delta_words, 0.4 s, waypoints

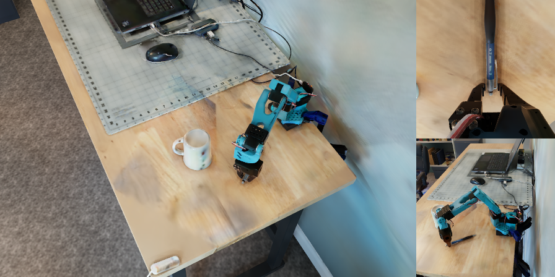R 93 1010 578, -2 100 -1, 86 1 -51, 13. Camera 1024, 0 82 57, 100 0 0

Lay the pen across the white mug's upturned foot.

R left 26 up 102 away 7 tipnear 7 ccw 19 tipleft 8 close 13
